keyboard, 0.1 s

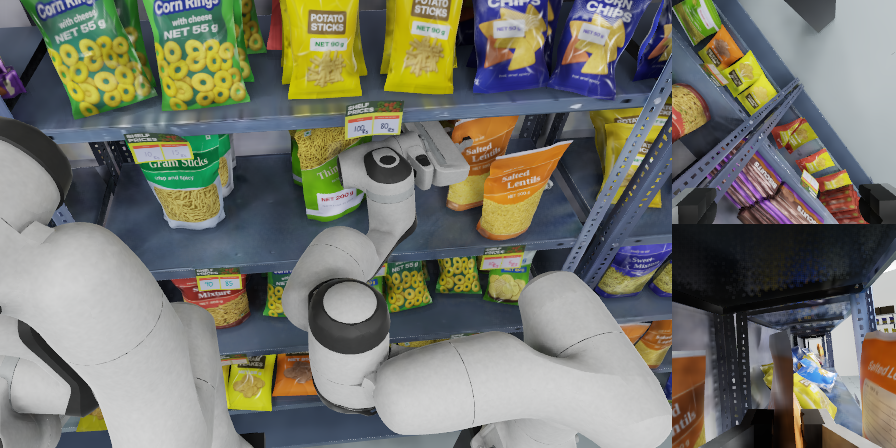R 276 661 863, 95 -7 31, 32 8 -94, 15. L -498 896 336, -15 88 45, -52 32 -79, 78. Camera 865, 0 74 68, 100 0 0

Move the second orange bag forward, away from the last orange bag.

R> z13
